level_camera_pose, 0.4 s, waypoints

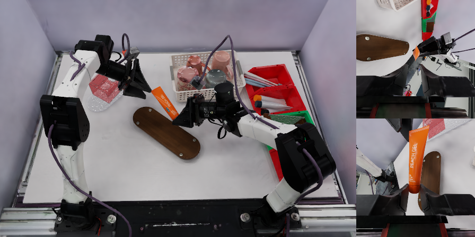R -1 797 476, -93 30 22, 37 63 69, 29. L -112 740 554, 86 52 -4, 52 -86 -3, 40. Camera 946, 0 86 52, 100 0 0
R500699369407530522537563569029 L472685388586552496552414497040

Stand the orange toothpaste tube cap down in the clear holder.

R500699369407530522537563569000 L479688389589545496545411493041
